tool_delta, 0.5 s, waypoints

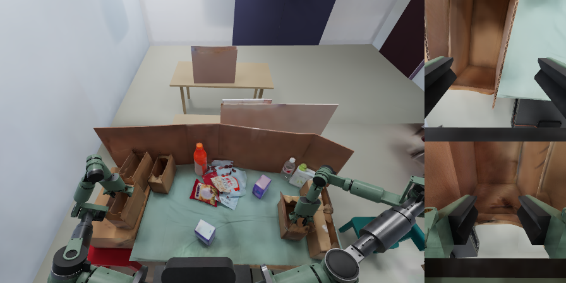R 457 1077 372, -3 98 -21, 99 0 -10, 43. L -491 984 486, 0 100 1, 100 -1 4, 75. Camera 1254, 0 75 67, 100 1 0

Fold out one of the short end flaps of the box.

R477501498500500500502 L499502500
